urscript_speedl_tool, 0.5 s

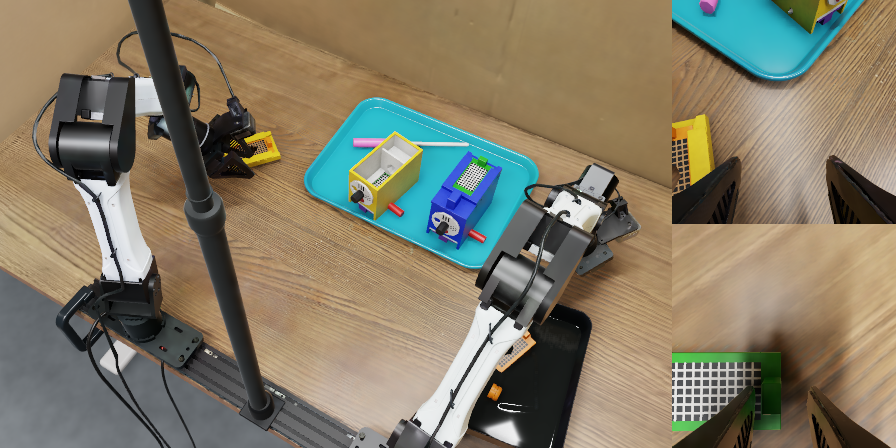R 448 1048 633, 43 89 15, 37 -2 -93, 28. L -176 977 805, 73 69 1, 10 -9 -99, 50. Camera 1067, -1 83 56, 100 1 0

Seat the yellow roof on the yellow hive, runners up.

speedl(in_tool([-0.002, 0.008, -0.035, -0.03, -0.05, -0.02]), a=5) # right
rq_move(175) # right
speedl(in_tool([-0.079, -0.053, -0.071, 0.18, -0.01, -0.14]), a=5) # left
rq_move(111) # left
